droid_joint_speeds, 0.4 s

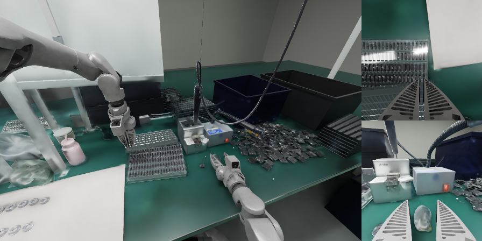R joints -92 2 -2 -103 -4 -6 3, 447 -177 44, 96 9 -26, 9 -100 0, 66. L joints -43 33 143 -65 11 -54 -36, 428 282 137, 6 0 -100, -15 99 -1, 8. Base. Camera -114 24 640, 84 0 -55, 0 -100 0

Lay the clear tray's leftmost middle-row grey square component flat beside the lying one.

[-0.31, -0.33, 0.36, -1.19, 0.21, -1.32, 0.54, 0.43, 0.13, 0.09, 0.03, -0.22, 0.22, 0.29, 0.15, 0.92, 0.000, 0.000, 0.000]
